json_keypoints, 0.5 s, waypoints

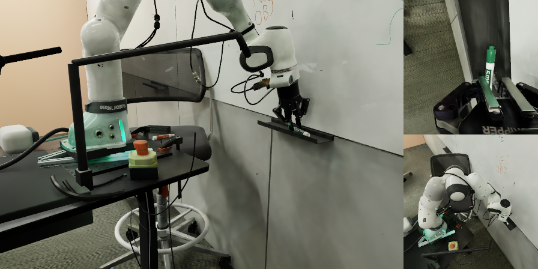R 535 -363 85, 26 -10 -96, 89 -36 28, 26. Camera -445 -1053 385, 60 75 -28, 78 -63 0
{"arm": {"points": [503.4, -350.9, 199.8, 514.8, -354.3, 78.2, 555.4, -370.9, 91.1]}}

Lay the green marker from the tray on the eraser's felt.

{"arm": {"points": [507.7, -355.9, 187.7, 520.9, -360.6, 66.4, 561.5, -377.3, 80.2]}}
